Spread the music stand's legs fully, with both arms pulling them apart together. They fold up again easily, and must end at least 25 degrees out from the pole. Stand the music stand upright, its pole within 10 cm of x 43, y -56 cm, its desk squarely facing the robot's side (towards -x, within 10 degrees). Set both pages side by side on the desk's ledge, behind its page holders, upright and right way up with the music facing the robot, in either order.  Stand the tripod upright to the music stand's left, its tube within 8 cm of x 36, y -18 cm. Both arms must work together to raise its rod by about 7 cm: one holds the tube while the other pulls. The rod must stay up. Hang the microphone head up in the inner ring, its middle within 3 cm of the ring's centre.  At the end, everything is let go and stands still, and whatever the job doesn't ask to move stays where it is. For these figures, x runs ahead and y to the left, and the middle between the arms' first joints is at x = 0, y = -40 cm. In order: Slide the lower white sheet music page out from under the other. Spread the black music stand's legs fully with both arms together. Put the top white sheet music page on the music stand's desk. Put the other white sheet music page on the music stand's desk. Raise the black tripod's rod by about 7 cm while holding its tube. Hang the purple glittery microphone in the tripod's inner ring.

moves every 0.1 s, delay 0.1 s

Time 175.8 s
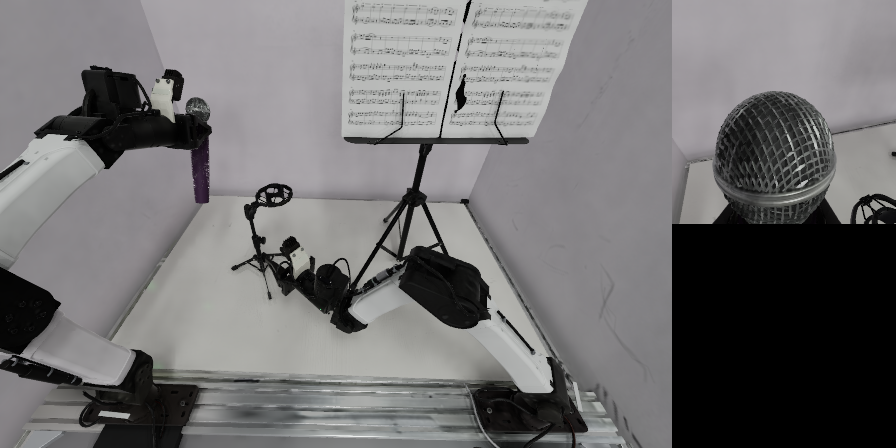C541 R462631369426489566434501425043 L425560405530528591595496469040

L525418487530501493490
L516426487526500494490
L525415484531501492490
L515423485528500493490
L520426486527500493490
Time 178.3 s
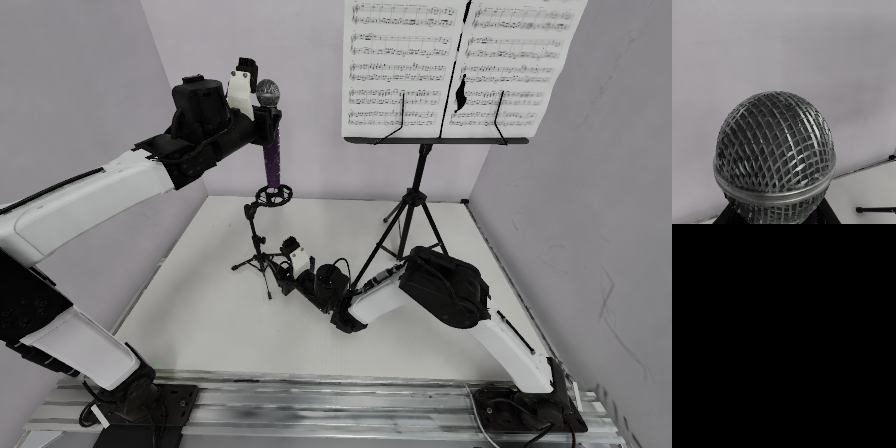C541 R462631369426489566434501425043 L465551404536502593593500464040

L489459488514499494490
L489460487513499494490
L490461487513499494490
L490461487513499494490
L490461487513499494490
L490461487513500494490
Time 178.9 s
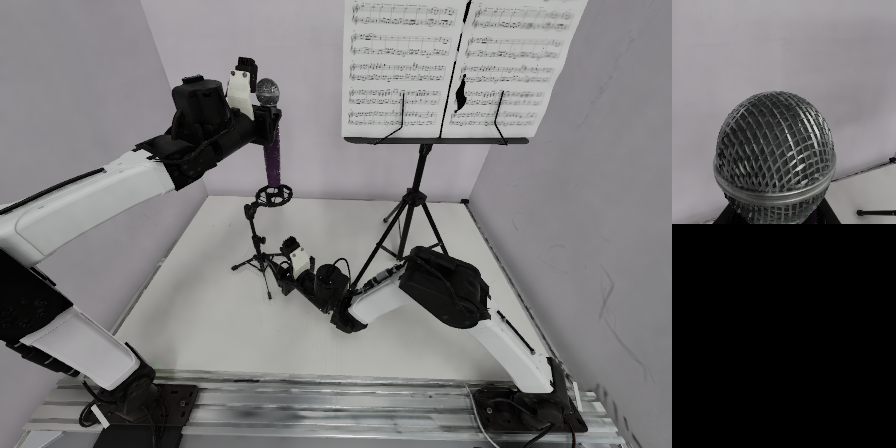C541 R462631369426489566434501425043 L465551404535501594594500465040

L489460487513500494490
L489461487512500494490
L490460487512500494490
L490460487513500494490
L490460487513500494490
L490460487513500494490
L490460487512500494490
L490460487512500494490
L491462487512500495490
L492465489511500495490
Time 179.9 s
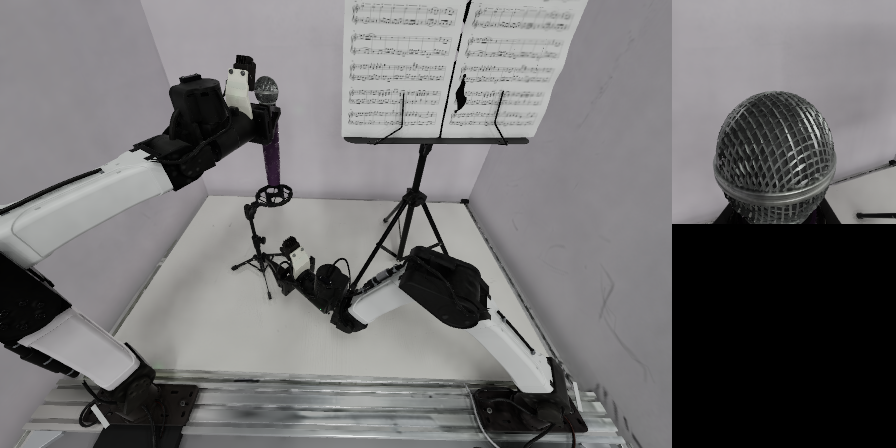C541 R462631369426489566434501425043 L464549403535499594594500465040

L493468490511500496490
L493469491510500496490
L493469490510500495490
L493470491510500495490
L493470491510500495490
L493470491510500495490
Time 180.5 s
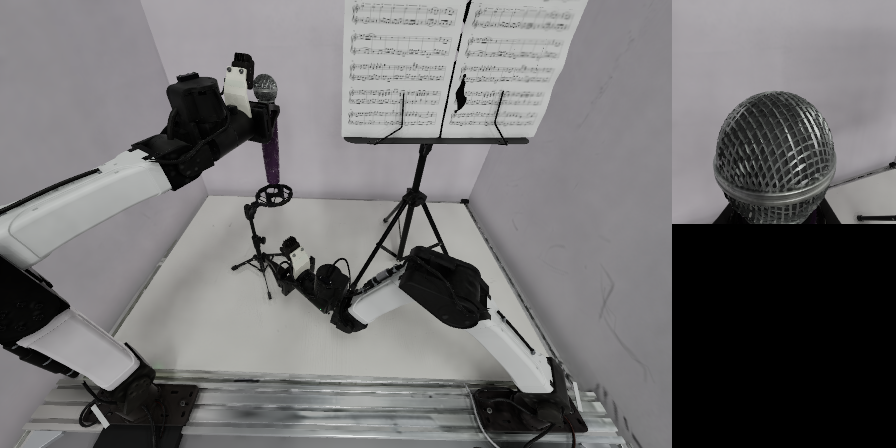C541 R462631369426489566434501425043 L464548403535498594594500465040

L493470491510500496490
L493471491509500496490
L494473491509500496490
L495476492508500496490
L495478494507500497490
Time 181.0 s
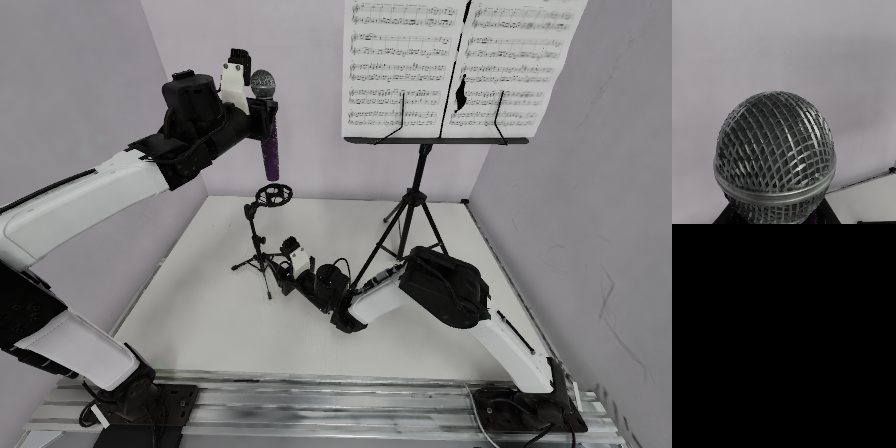C541 R462631369426489566434501425043 L464546402535495593594500465040

L496480494507500497490
L495481494506500497490
L496481494506500497490
L495484495506500497490
L495487495506500497490
L494490495506500497490
L494491495506500497490
L493489495507500497490
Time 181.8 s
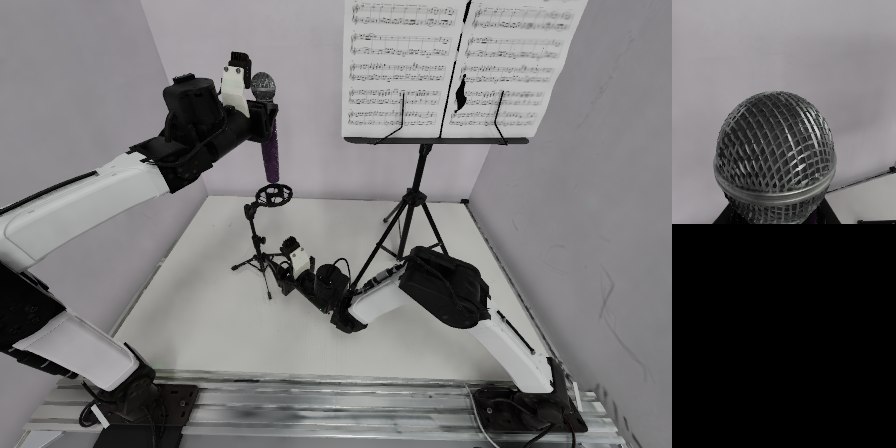C541 R462631369426489566434501425043 L464549402535496593594500465040

L493486495508500497490
L493485496508500497490
L493482496508500497490
L493480496508500497490
L493479496507500497490
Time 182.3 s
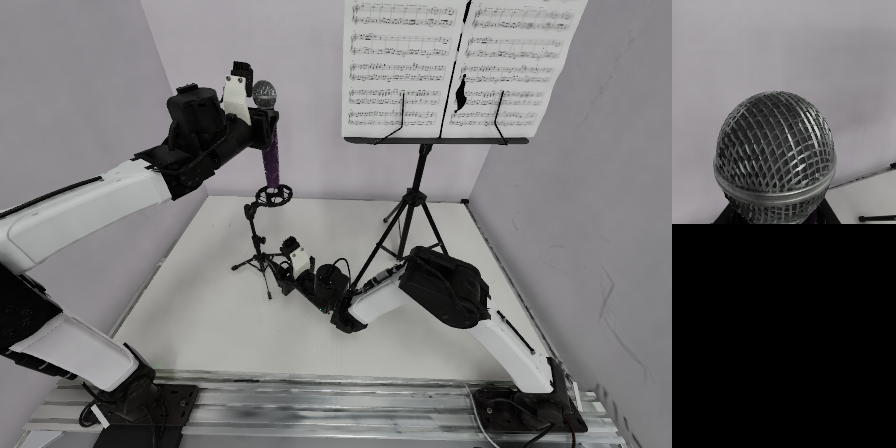C541 R462631369426489566434501425043 L464551402535495593594501465040

L493479496507500497490
L493480496507500497490
L493480496507500497490
L493480496507500497490
L493480496507500497490
L493480496507500497490
L493482496506500497490
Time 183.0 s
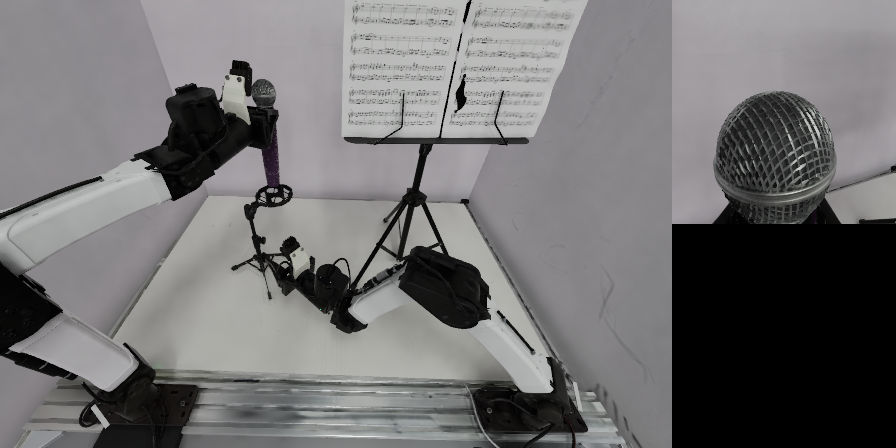C541 R462631369426489566434501425043 L463550402535493593594500465040

L495485496505500498490
L496488497504500498490
L496490498504500499490
L497490498504500499490
L497490498504500499490
L496489498503500498490
L496490498503500498490
L497490498503500498490
L497490498503500498490
L497489498503500498490
L496489498503500498490
L496489498503500498490
L496490498503500498490
L497490498503500498490
L497490498503500498490
L496493498504500498490
L496496497504500498490
L496500497504500498490
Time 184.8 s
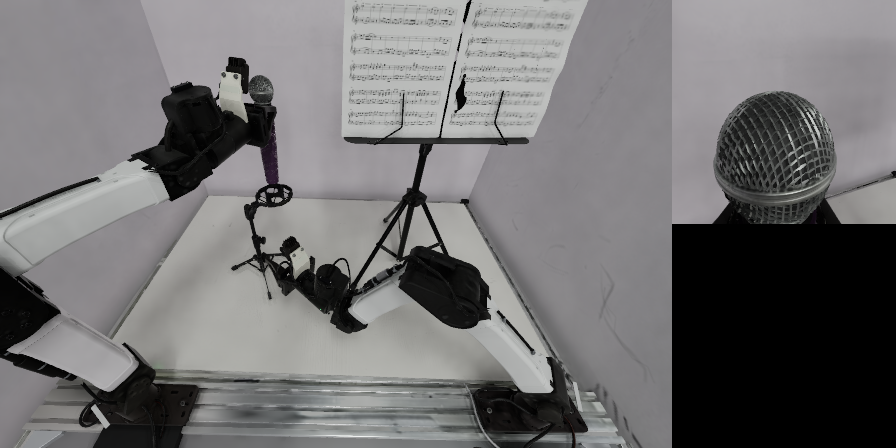C541 R462631369426489566434501425043 L463550401535492593594501465040

L496501497504500497490
L496499497505500497490
L495499497505500497490
L495498497506500497490
L496498497506500497490
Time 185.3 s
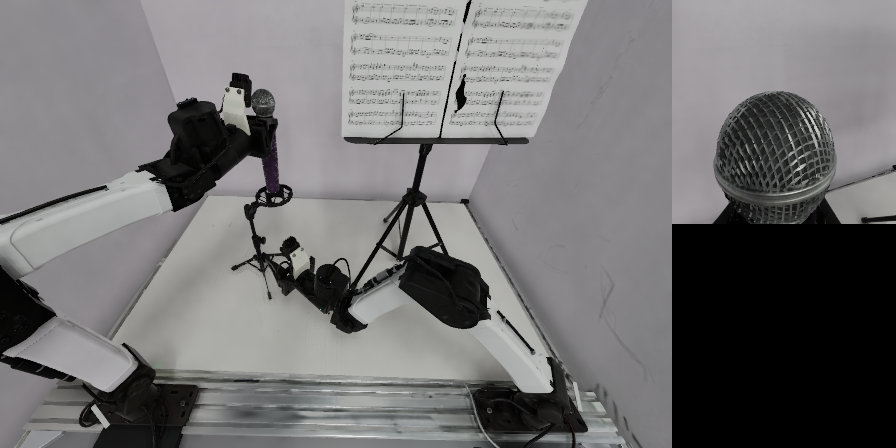C541 R462631369426489566434501425043 L462555401535492593594501465040

L496502498505500497490
L498505500503500498490
L498506501
L499508502
L499512502
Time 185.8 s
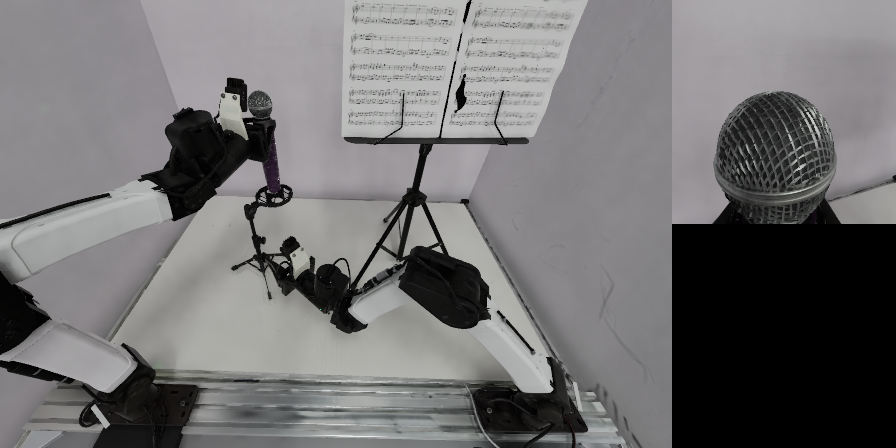C541 R462631369426489566434501425043 L462555400535486593594499465040

L499514503
L499514503
L500516504
L501519504497500502490
L501519505497500503490
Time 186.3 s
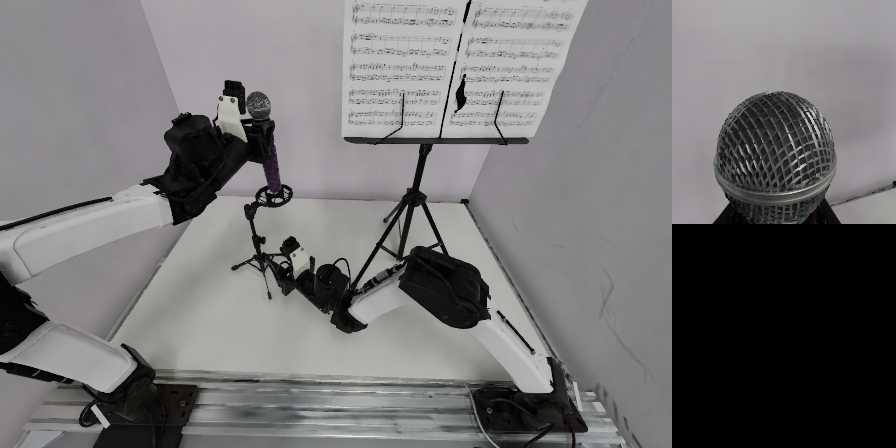C541 R462631369426489566434501425043 L461555399534483592594498465040

L501519505496500503490
L501518506495500503490
L501519506495500503490
L502519506495500504490
L502519505495500504490
L502519505495500504490
L502519505495500504490
L502519505495500504490
L502519505495500504490
L502518505495500503490
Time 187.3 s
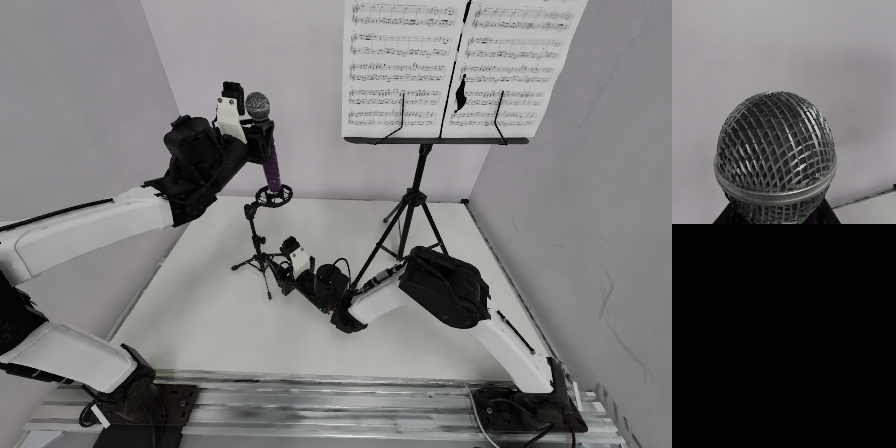C541 R462631369426489566434501425043 L461555399534482592594498465040

L502517505495500503490
L502517505495500503490
L502516505495500503490
L502516505495500503490
L502516505495500503490
L502516505495500503490
L502517505495500503490
L502516505495500503490
L502516505496500503490
L502515504496500503490
L502515504496500503490
L502505503
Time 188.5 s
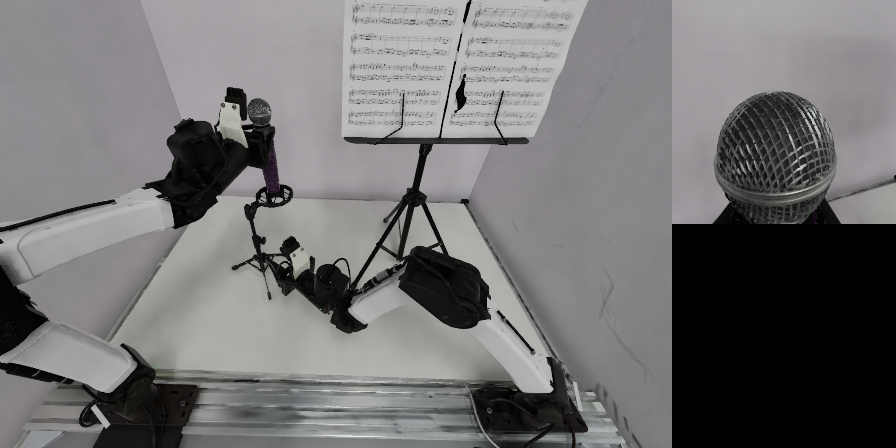C541 R462631369426489566434501425043 L461563401535490593594500465040

L500488500503500498490
L499479498506500496490
L498477498506500496490
L498477497507500496490
L498476497507500496490
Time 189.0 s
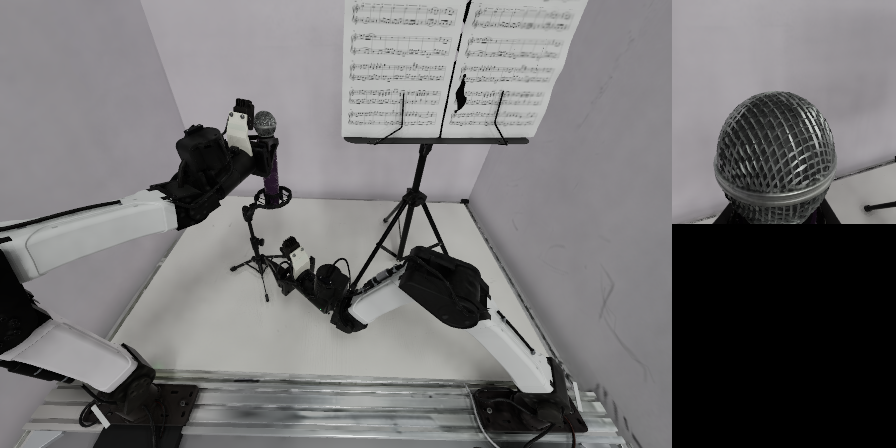C541 R462631369426489566434501425043 L462566401535494593594501465040

L498475498507500495490
L498476498507500495490
L498482497507500495490
L498489496508500495490
L498497495508500495490
L498498493509500494490
L498493492512500493490
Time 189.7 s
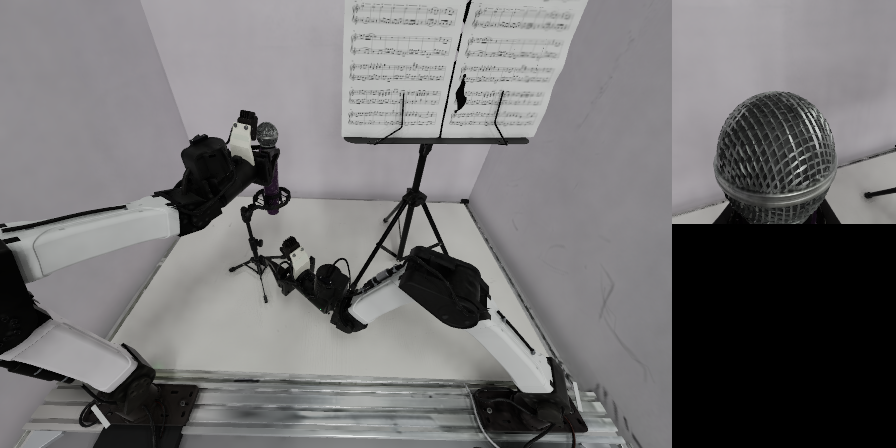C541 R462631369426489566434501425043 L462574401536497593593502464040

L498495492511499493490
L498497492511499493490
L499495493510499493490
L499489494510500493490
L500488496509500494490
